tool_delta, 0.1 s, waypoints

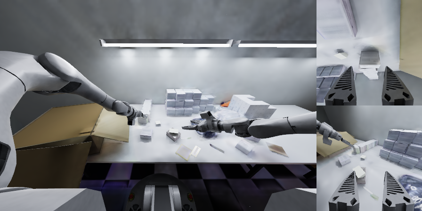R 240 503 558, -54 54 64, 77 0 64, 108. L -170 541 717, 15 69 70, -98 0 21, 118. Base. Camera 654, 0 50 86, 100 0 0

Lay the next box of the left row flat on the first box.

R499500500500500501501 L502503500499500500502 B499500500
